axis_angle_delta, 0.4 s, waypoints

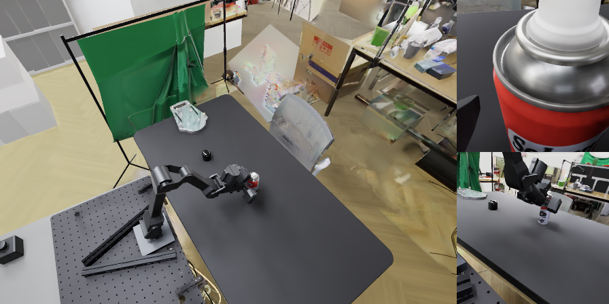R 488 -10 94, 89 -2 -46, -2 -100 -1, 84. Camera 90 -495 1110, 30 54 -79, 88 -48 0

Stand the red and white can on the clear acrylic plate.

position: 0.1 0.1 0.0; rotation: -0.05 -0.99 -0.09 0.1; gripper: 1.0
